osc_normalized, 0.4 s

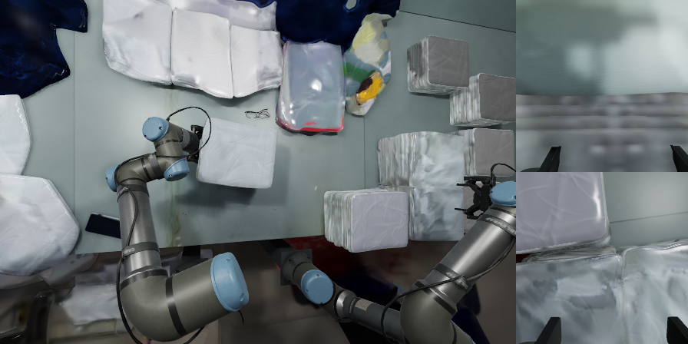R 359 -753 388, 0 0 -100, 99 -13 0, 87. L 569 184 62, -6 -46 -88, 99 -14 1, 88. Camera 453 196 1081, 1 -23 -97, -1 -97 23

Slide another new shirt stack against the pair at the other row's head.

[0.000, 0.000, 0.000, 0.000, 0.000, 0.000, -1.00, -0.131, -0.385, -0.002, 0.002, 0.001, 0.083, -1.00]
